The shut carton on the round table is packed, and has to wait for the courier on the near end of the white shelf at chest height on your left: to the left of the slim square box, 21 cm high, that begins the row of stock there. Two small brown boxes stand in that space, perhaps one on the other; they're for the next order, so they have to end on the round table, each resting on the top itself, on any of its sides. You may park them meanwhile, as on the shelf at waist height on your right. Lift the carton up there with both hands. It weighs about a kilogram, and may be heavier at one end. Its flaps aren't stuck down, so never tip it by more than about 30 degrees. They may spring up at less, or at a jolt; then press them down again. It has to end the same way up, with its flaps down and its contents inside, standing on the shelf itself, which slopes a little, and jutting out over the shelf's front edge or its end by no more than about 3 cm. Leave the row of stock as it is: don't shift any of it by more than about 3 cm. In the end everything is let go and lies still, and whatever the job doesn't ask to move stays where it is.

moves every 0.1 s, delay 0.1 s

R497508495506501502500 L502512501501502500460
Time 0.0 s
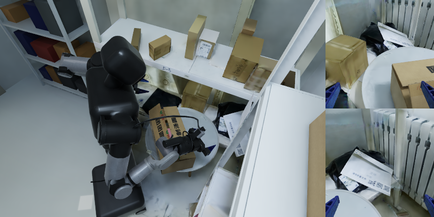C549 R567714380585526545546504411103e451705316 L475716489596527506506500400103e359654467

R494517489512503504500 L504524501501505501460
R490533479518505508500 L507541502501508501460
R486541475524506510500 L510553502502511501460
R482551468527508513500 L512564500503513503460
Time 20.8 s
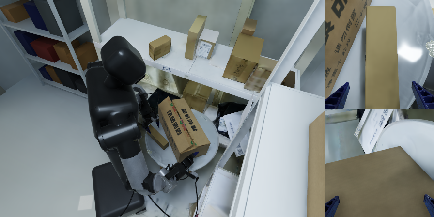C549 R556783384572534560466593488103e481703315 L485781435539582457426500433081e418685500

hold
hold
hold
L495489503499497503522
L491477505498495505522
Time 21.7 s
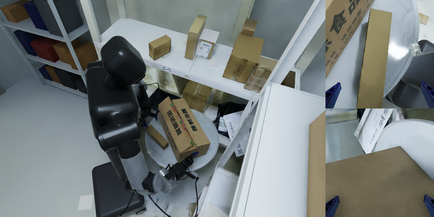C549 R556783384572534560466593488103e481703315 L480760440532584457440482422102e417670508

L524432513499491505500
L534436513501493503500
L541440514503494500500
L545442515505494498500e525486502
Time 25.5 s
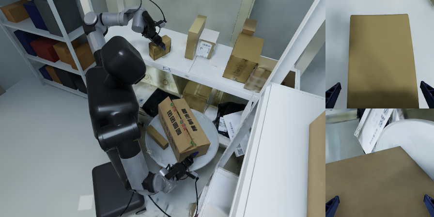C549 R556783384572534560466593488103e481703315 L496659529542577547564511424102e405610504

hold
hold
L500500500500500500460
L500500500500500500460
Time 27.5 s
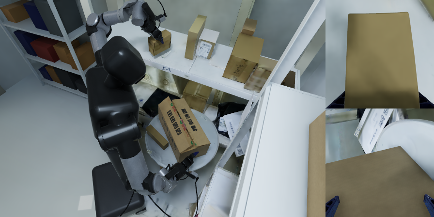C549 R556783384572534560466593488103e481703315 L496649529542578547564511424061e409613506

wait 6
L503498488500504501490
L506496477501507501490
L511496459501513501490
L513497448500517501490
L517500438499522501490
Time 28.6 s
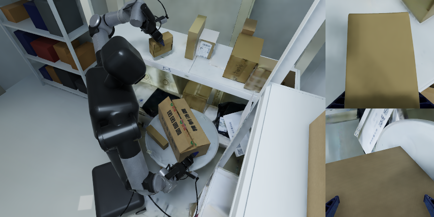C549 R556783384572534560466593488103e481703315 L500648514548578540550513415061e414616508

L519503433499524501490
L520510431497526500490
L520515432495527500490
L517523435493526500490
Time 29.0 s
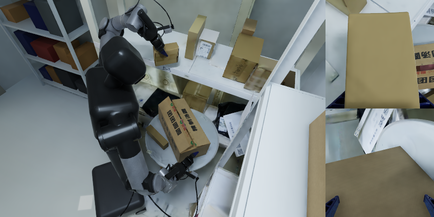C549 R556783384572534560466593488103e481703315 L507651489557580520520510403061e424621511

L514529435491526499490
L508538440490526499490
L504544444489525500490
L496553452488523500490
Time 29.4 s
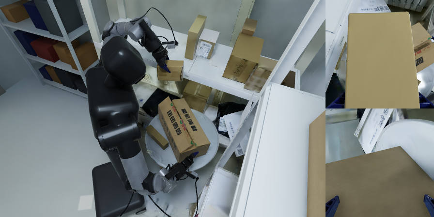C549 R556783384572534560466593488103e481703315 L513666460559578481477495403061e426630513

L491558457487521499490
L484564467487517501490
L480565470486516501490
L479565471488513501490
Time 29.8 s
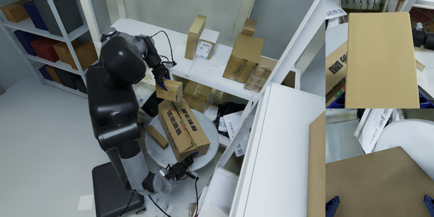C549 R556783384572534560466593488103e481703315 L510687446553571454452481414061e422641514

L479564469490511502490
L479560463493511502490
L482559461496509502490
L483556456499508502490
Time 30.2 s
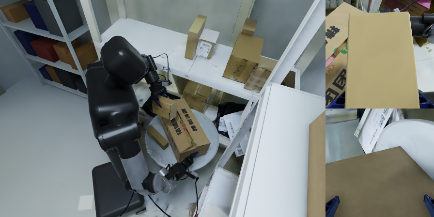C549 R556783384572534560466593488103e481703315 L502716431543566438437473427061e420664510

L484554454501507503490
L484551450503506503490e514556469
L485550449505505502490e513556462
L485547446507504502490
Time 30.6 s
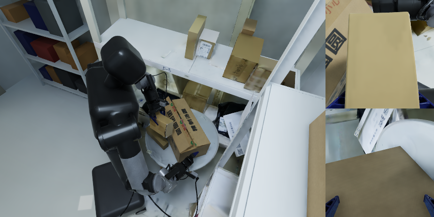C549 R556783384572534560466593488103e481703315 L497739413537571439431476431061e426686498

L486546446509504502490
L491548449509502501490
L496553457510499500490
L502557473509496499490
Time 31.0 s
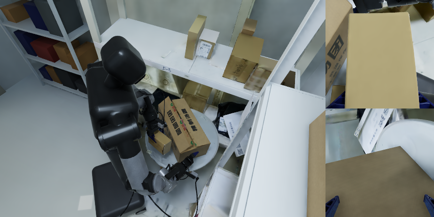C549 R556783384572534560466593488103e481703315 L495757395536578449430486430061e430702481

L508559486509494498490
L511551498507494498490
L510539500504495498490
L507529503503496499490
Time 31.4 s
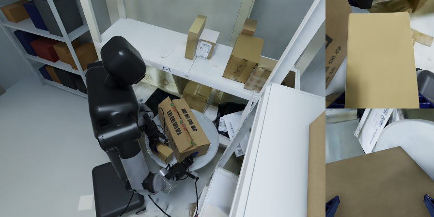C549 R556783384572534560466593488103e481703315 L501781392544582463436500423061e430709466

L500521499
L499517498
L499517497
L498509496
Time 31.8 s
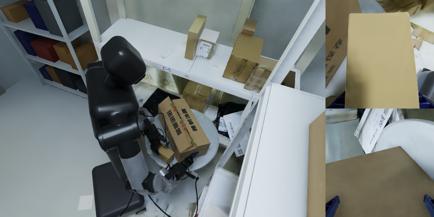C549 R556783384572534560466593488103e481703315 L502789392545582464437500422061e430710463

L498502497
L499499497
L499499496
L499499496
L499499497
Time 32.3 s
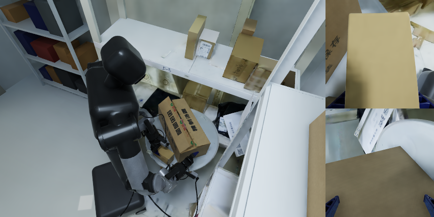C549 R556783384572534560466593488103e481703315 L501790392544582464437500422061e430710462

L499499498
hold
hold
L500499499500500499527
L500500499500500499527
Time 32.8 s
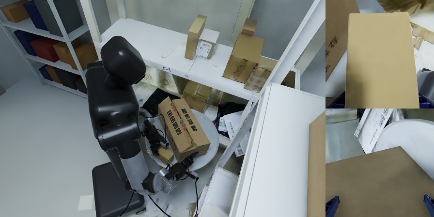C549 R556783384572534560466593488103e481703315 L501789392545582464437500422065e430710462

L500500499500500500522
hold
hold
hold
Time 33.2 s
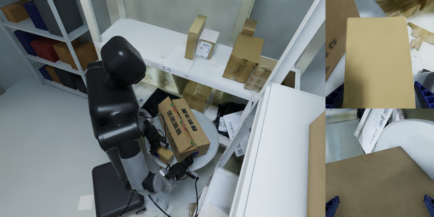C549 R556783384572534560466593488103e481703315 L501789391545582464437500422087e429710463

hold
L498491502
L496482504
L494471505
L493465506
L495470503
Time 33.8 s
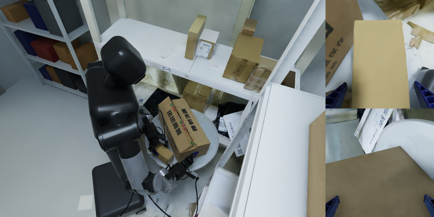C549 R556783384572534560466593488103e481703315 L499781393544582465437501422087e428709465

L497477502
L498488502
L500496501
hold
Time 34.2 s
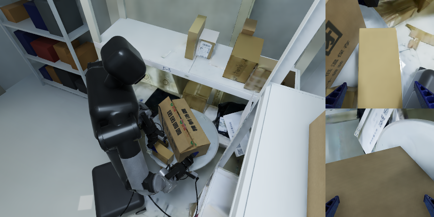C549 R556783384572534560466593488103e481703315 L498773394545582464437500422087e426709468

hold
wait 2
L499497512498500499460
L498494523497500497460
L498492539496501495460
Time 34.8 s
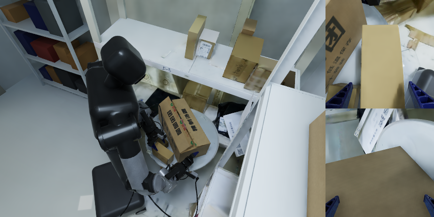C549 R556783384572534560466593488103e481703315 L497772399546580463437500422053e423705475

L496489547494501493460
L495490561495500492460
L490491564495501491477
L489495568497500491500
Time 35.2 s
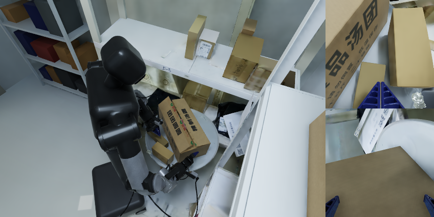C549 R556783384572534560466593488103e481703315 L495768419553572455436499423002e414694491

L486499568498499491500
L484504569499498491500
L481509569500497492500
L479513569502496492500
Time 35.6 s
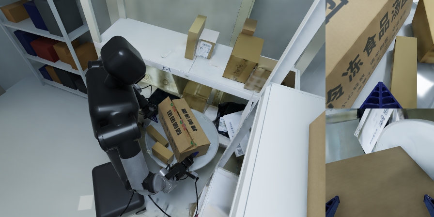C549 R556783384572534560466593488103e481703315 L490767447564562454438505422000e405677503

L477516569504495492500
L478519567505495492500
L479521565506494491500
L493518556506494490500
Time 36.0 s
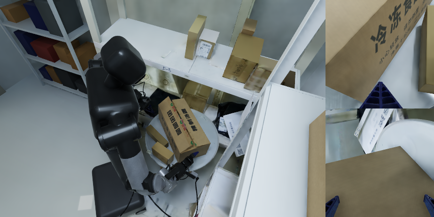C549 R556783384572534560466593488103e481703315 L481774477576553462446519418000e400676501

L504516549506495490500
L527509539507496488500
L540506532509496487500
L549500520508498487500
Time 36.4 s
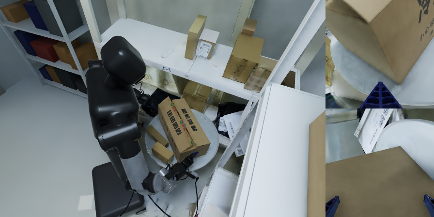C549 R556783384572534560466593488103e481703315 L490778494586542472456535417000e405686496

L549500513506498489500
L540498507504499492500
L528499505504499495500
L513500503503500497500
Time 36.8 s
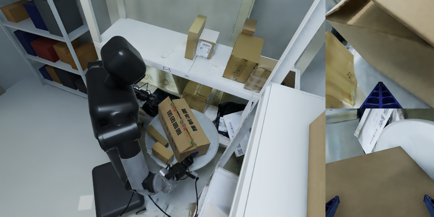C549 R556783384572534560466593488103e481703315 L506778498591534477463546419000e415695491

L504499499
hold
hold
hold
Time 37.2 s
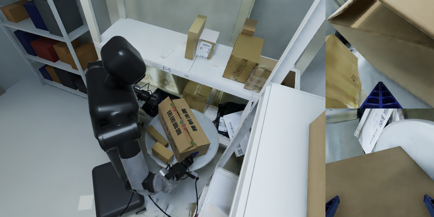C549 R556783384572534560466593488103e481703315 L507778498592532477463547420000e417696490

hold
R500500503500498500500 L501501495
R501500506501496500500 L503501491
R499500510501497500500 L505500488
R496501512 L506499487
R494500514 L504498488
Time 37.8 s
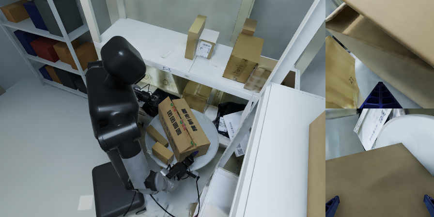C549 R556783387570534563466593488103e483703316 L508778494592533477463547420000e416696490

R495499511501499500500 L504498489499501499500
R494498511501498500500 L503497488498502499500
R491497516501497500500 L504496483498503498500
R490495519502496499500 L506493481497504497500
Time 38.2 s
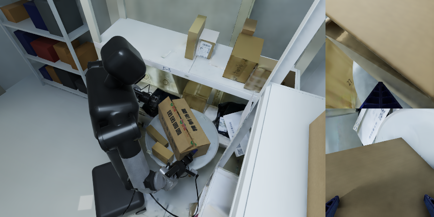C549 R555783389570534563466593488103e482703317 L509778492592533477463547420000e415696490

R489492521503495499500 L508490479497504496500
R490489521503496499500 L508487480497504496500
R490486521503496498500 L509484481497504496500
R491484520503496498500 L510481481497503496500
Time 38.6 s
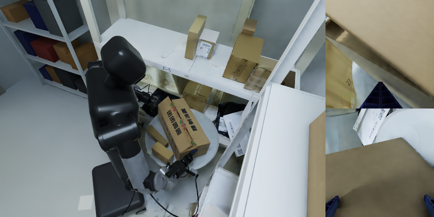C549 R555782389570534563466593488103e482703316 L508777492591533476462547420000e414695490

R491484519502496499500 L510481479497503496500
R494488515502497499500 L508485484497503496500
R496491512502498499500 L508488490498502497500
R496493512 L508490489498502497500
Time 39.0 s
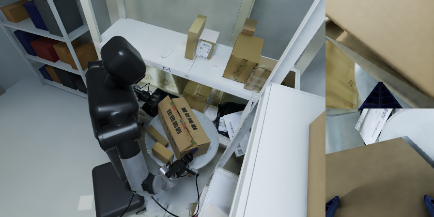C549 R555780389570533564466593488103e481702313 L508775492591533476462547420000e412693492

R495494512 L507491488498502497500
R495495512 L507492487498502497500
R495495512 L507492488498502497500
R495494513 L507492488498502497500
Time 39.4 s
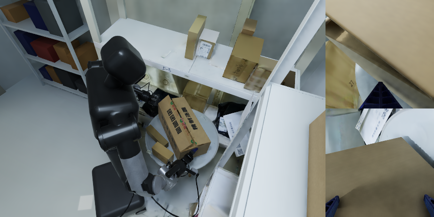C549 R555779389570533564466593488103e481702312 L508774492591533476462547420000e411693492

R495494513 L507492488498502497500
R495494512 L507492488498502497500
R495495512 L507492488498502497500
R495495513 L507493488498502497500
R495495513 L507493488498502497500
R495495513 L507493488498502497500
R495495513 L507493488498502497500
R495495513 L507493488498502497500
R491490517502497499500 L508486482497503496500
R487485521503496500500 L509480477496504495500
R488479520503495500500 L509474478496504494500
R490475520503495499500 L509471479496504494500
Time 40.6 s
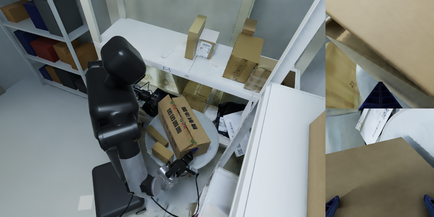C549 R555776389569534564465593488103e479701309 L508771492592532476463546419000e409690494

R491468520503496498500 L509464480495503493500
R490463519503496499500 L509458480494503493500
R490455518503494499500 L504451480494503492500
R489450518503493499500 L499445480495503492500
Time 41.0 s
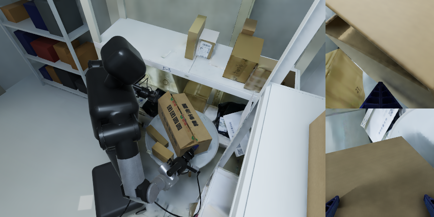C549 R555766389568534565466593488103e477697303 L508761492593528476465545418000e404685496

R486454520503491499500 L487449478497503493500
R483460521503489499500 L478453477498502494500
R480468522503487500500 L468461474499501496500
R477473524504485500500 L462464475500501497500
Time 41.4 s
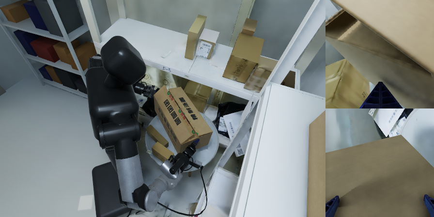C549 R553750391560532573467593485103e480688294 L496744489594525477468546418000e389672497

R475473525504485500500 L460465474500501497500
R476470525504485499500 L461463474501501496500e463469481
R476466523505485499500 L465459473501502495500e468466481
R475463521506485499500 L468455473500503495500
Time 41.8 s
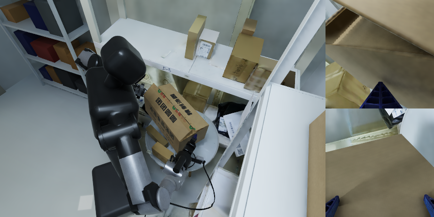C549 R548741395547532582469593482103e491676290 L477734483594527479468549419000e375657492

R476457517506486500500 L474450472500505495500
R477453514506487500500 L479447471499505494500
R481448509507489499500 L488442472497507492500
R482445504507491499500 L495440472497509492500
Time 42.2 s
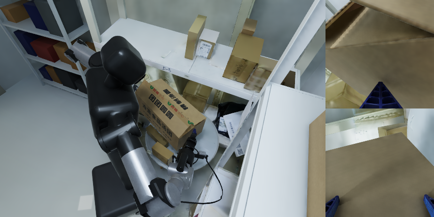C549 R544726394535529589470594481103e498661287 L466717475594524475466551421000e370639489

R485443499507493500500 L504438473496511492500
R487444496508494500500 L510438474494512491500
R490444493508496499500 L517440476493512491500e509474501
R491445491508497499500 L520442477493513492500e508480500
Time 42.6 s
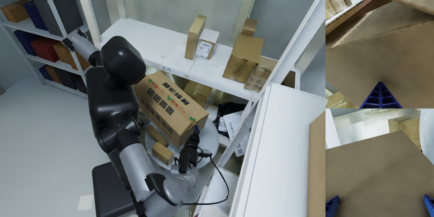C549 R545710388533526591470594484103e498646283 L467698469592516463460549422000e374625489

R492446491508497500500 L523441477494513491500
R492447490507498500500 L522443476494514492500
R492446490507498499500 L522444476493514492500
R492447491507497499500 L521445477493514493500
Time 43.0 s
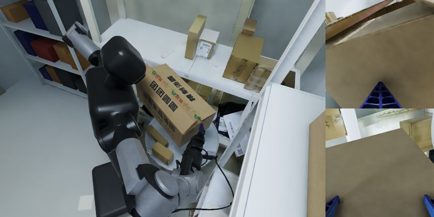C549 R547691377536522590468594490103e493626283 L477675463585504448452545425000e377618489

R491448496507496499500 L517447479493513494500
R489448501507496499500 L513448481494512494500
R486453511506495498500 L505454488495508495500
R483457520506494498500 L499460494497504496500
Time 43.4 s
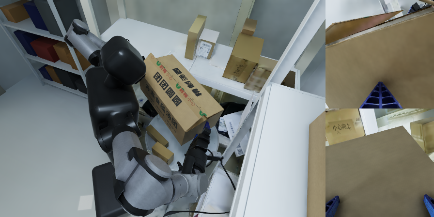C549 R549677371538520590467594494103e489612286 L482658460579495439446541427000e378615489

R479460531505493498500 L491466502498500497500
R477463539505491497500 L484471506500498498500
R473468550504490497500 L476479515501494500500
R469471558503490497500 L471484520503491501500e479494456
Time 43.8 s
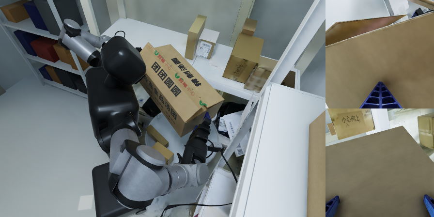C549 R547666379537518591467594494103e487607288 L478646466582492443450540423000e372612478

R467474563503489497500 L469488524503489501500e481496454
R466475564504489496500 L467490525503488501500
R465475561504489496500 L469493523503488502500
R466475557504489496500 L472493521503490502500
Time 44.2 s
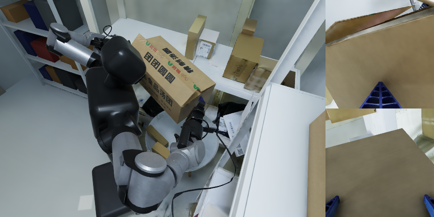C549 R541662402530519593468594491103e493617286 L463642481593498464468543416000e365609459

R467475554504490496500 L473493519502491502500e494504473
R466475552504490496500 L474493518502491502500e493507475
R466474553504489497500 L475491518503491501500
R465476554504489497500 L475492518502491502500
